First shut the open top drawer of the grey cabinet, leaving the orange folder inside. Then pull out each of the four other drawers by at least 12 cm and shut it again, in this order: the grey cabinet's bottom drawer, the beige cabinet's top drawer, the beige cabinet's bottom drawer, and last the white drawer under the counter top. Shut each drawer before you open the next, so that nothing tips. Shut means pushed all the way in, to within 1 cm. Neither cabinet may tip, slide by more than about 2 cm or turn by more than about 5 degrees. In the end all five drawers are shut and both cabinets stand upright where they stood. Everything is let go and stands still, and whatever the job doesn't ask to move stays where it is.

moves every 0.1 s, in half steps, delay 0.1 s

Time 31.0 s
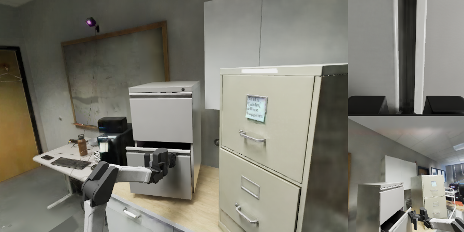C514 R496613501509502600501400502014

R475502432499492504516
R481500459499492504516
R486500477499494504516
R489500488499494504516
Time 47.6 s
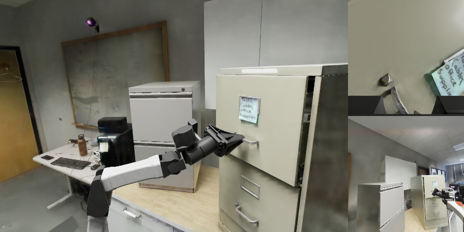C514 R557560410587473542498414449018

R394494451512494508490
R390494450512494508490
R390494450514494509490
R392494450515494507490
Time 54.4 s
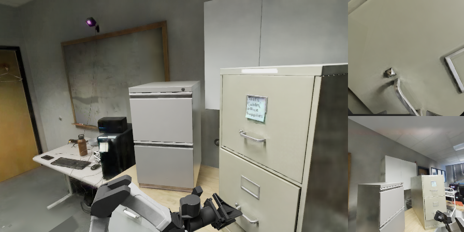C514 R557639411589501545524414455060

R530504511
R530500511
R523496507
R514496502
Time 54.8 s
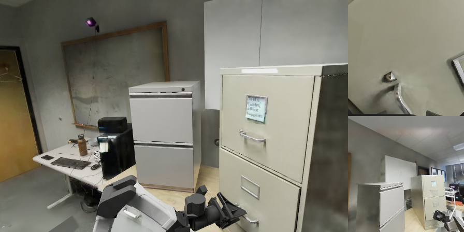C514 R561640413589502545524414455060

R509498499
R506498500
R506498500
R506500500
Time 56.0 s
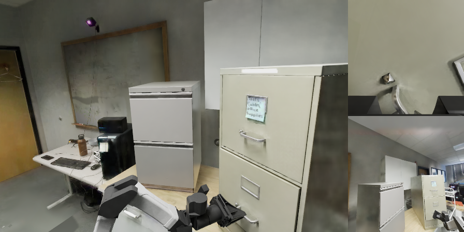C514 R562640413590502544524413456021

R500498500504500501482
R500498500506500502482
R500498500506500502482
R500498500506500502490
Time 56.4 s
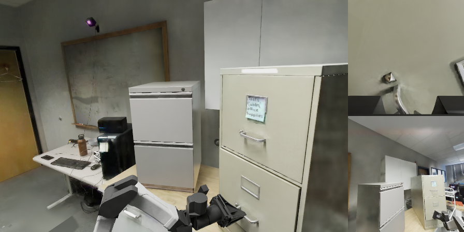C514 R562640413590503544523412458019

R500498500506500502490
R500498500508500502490
R500498500508500502490
R494498498508500502490
R491498495508500502490
R485498493508500502490
R482500490508500502490
R474500488508500502490
R467500484508500502490
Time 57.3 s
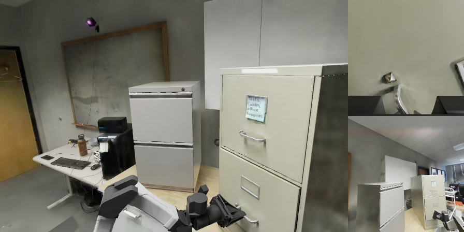C514 R562640413590503544523412459018

R454500480507500504490
R442500476509500505490
R430500470510500507490
R422500468510498507490
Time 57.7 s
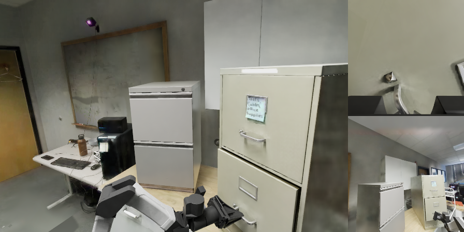C514 R559640411590502544521411461017

R411500462513498506490
R402500457513498506490
R395500455513496506490
R393500455513496506490
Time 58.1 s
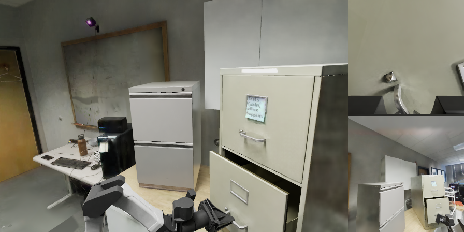C514 R548640406590503543521410461017

R395498455513496504490
R398498456513496504490
R411498462513496504490
R421498470513498504490
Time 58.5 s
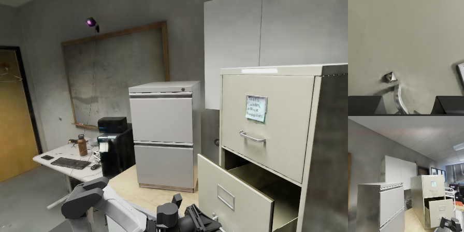C514 R535640399590503543522411461017

R445496481513498504490
R460496488514498502490
R471496493514498502490
R473498494514498502490
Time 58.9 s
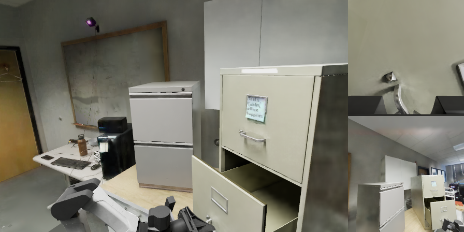C514 R530639397590504544523411461017

R473496494514498502490
R473498494514498502490
R473498494514498502490
R473498494514498502490
R485498500514498502490
R498498506514498502490
R520498517514498502490
R540496525514498502490
R569496536513500504490
R583496544513500504490
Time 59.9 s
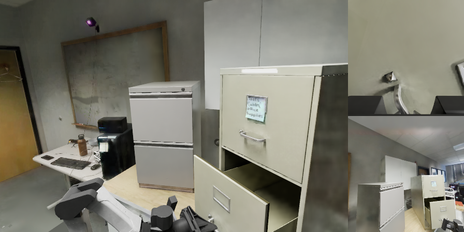C514 R533639399590503544522411461017

R590496547513502504490
R590496547513502504490
R587496543513502504490
R585496543513502504490
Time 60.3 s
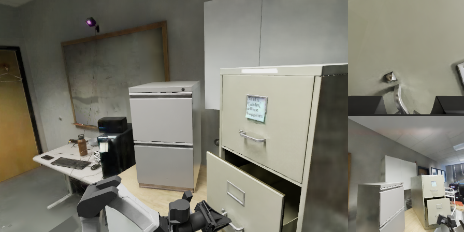C514 R548640406589503545522411461017

R572496537513502504490
R561496531513502504490
R544498522513502504490
R533498516513502504490
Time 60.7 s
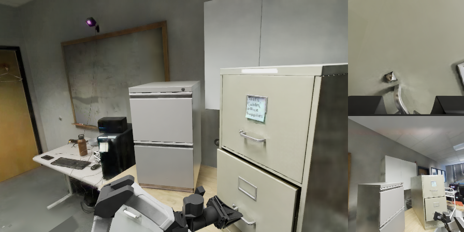C514 R560640412589503545522411461017

R522498511513502504490
R519498508513502504490
R517498507513500504490
R515498507513500506490
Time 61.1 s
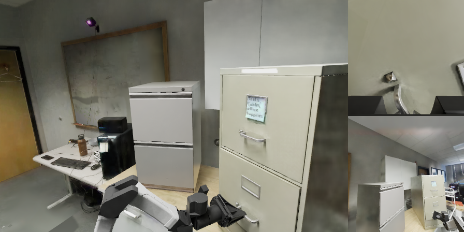C514 R563640414589503545522411461017

R515498507513502506490
R515498507513502504490
R513498506513502504490
R509500505513502504490
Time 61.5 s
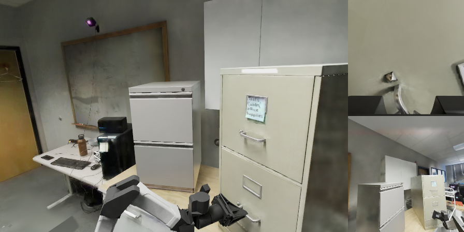C514 R564640414589503545523411461017

R510498503513502504490
R510498503513502504490
R509498505513502504490
R509498505513502504490
R509498505513502504490
R509498505513502504490
R502498501513502504540
R495498496513502504540
R482500490513500504538
R469500484510500503516
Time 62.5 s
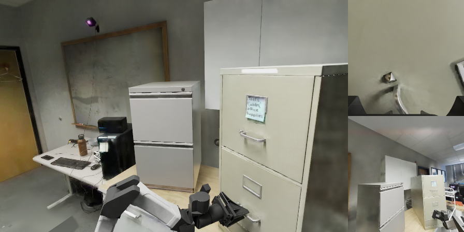C514 R565640414590503544523412459052

R442502476506500502500
R420500469
R395492482502496499500
R380490495501494496500
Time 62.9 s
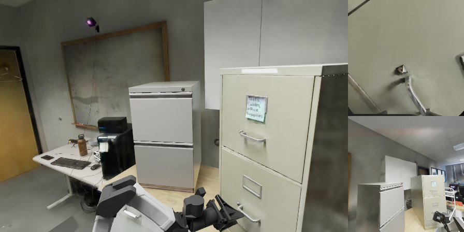C514 R557643413590505544526413458059

R371508532495490494500
R366526563491486495500
R362544589488484498500
R363548586486486498500
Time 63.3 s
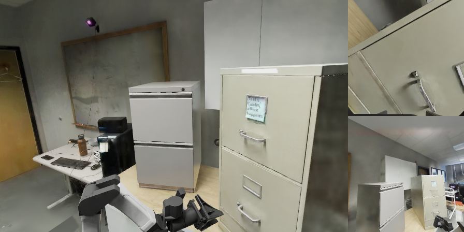C514 R537646420586505550527411462059

R368542575485492495500
R370540569483494493500
R371540567483496493500
R374544562485496493500
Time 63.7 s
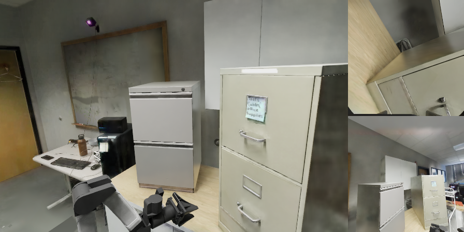C514 R515654438580508560529408473059

R376544558485498493500
R380550557483500495500
R381564555480500498500
R384566550480502498500
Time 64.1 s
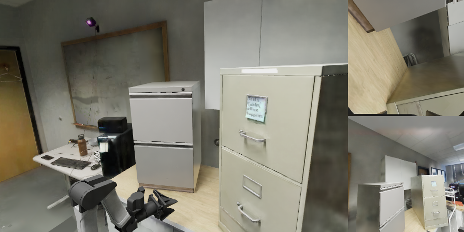C514 R492659456574509567527405482059

R386564545480502496500
R387562543481502494500
R387558541483500493500
R388550545488500490500
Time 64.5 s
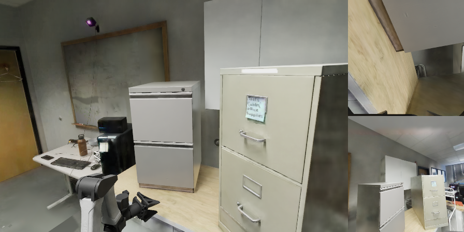C514 R470671469568516572526404496059

R387548541492498491500
R384554536490498491500
R384558525490498491500
R381562520492498491500
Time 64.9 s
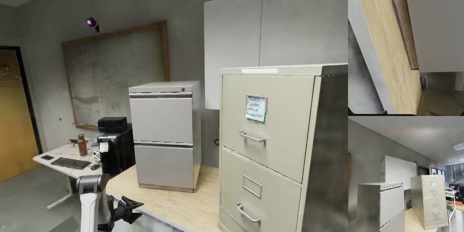C514 R447682480563519576521402507059

R381566512494496494500
R381570505494496494500
R385572498493496496500
R388572497495496496500
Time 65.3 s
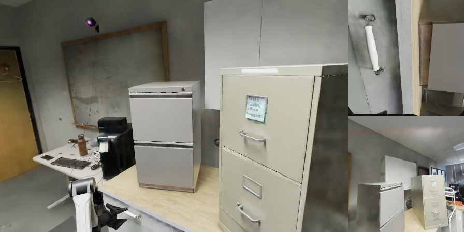C514 R424695484557521580513402516059

R417560506498498499500
R444552518500500500500
R488540538
R515534553501502502500
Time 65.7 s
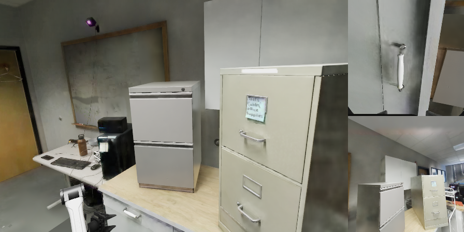C514 R408705488553522582509403520059

R531524549
R538518547
R530512538
R521510534
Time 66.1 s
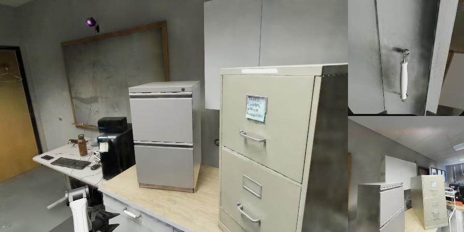C514 R411709495556522580510402520059

R513508521499494502500
R509506513
R506506506
R505504506
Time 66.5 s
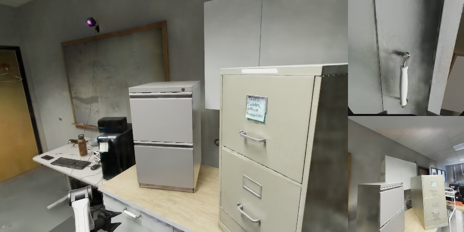C514 R412710498555522580509402520059

R507502504
R507502504
R506502502
R504504499
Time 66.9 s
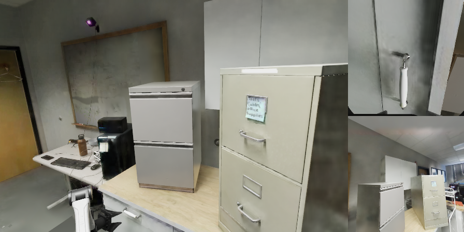C514 R413710499554522581510402520059

R502502499
R503502497
R504502495
R502502494
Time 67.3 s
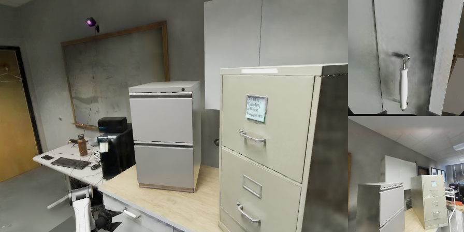C514 R413710499553522582511403520059

R502502494
R501502496
hold
hold
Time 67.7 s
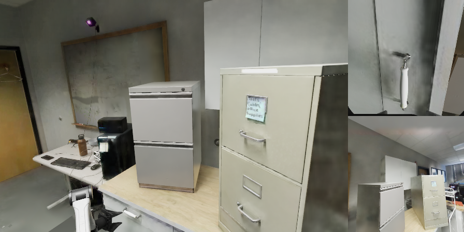C514 R413710499554522581510403520059

hold
R510506507
R519510519
R533516537
R537518555
R527508561
R516504557
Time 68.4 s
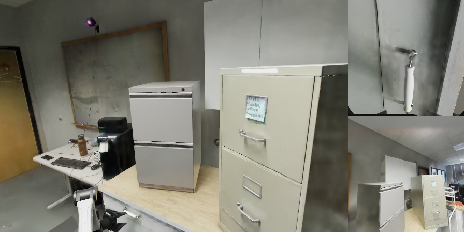C514 R420714502556523580510403521059

R508502549
R505504544
R509506538
R510506536
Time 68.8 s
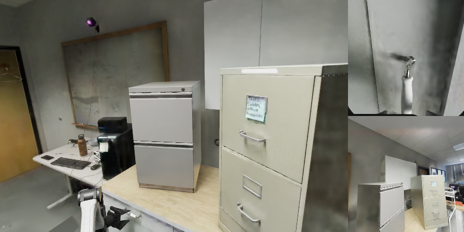C514 R423715508555523581511403520059

R506502529
R499500523
R495498517
R493498515
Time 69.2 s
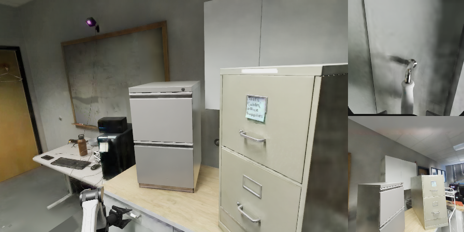C514 R424716511554523581511403520059

R496498513
R496498513
R496498511
R498498506
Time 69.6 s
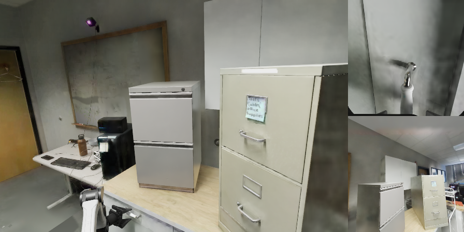C514 R424716512554523581511403520059

hold
hold
hold
R500500500500502500460
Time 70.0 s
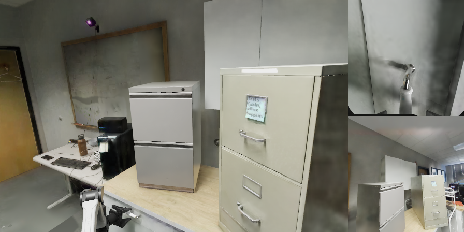C514 R424715512554523581511403520059

R500500500500502500460
R500500500500502500460
R501500498500502500478
R500496500502502501491
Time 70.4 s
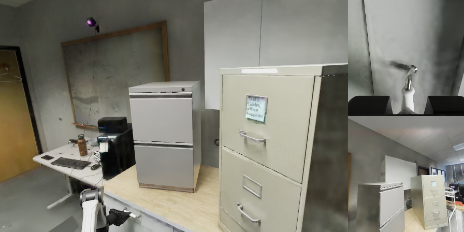C514 R423716513553523581511403521010

R500496500502502501491
R501496498502502501491
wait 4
R498498493
R492498485
R485498473
R481498459
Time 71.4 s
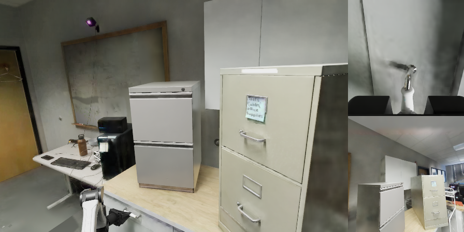C514 R423716513554523581512403520010

R466498435
R454498417
R441498398497504497491
R434496388
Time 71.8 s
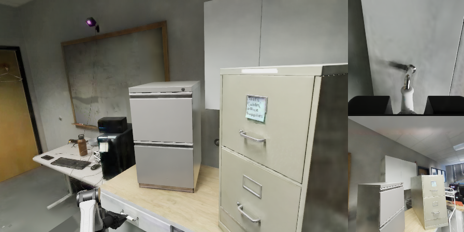C514 R419716506553522582512403519010

R433496383
R433494385
R443494401
R454492419
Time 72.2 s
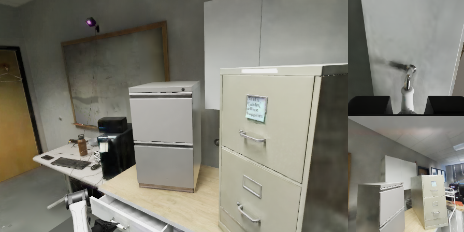C514 R409716490554522581511403519010

R472492448
R486492471
R495492484
R498492487
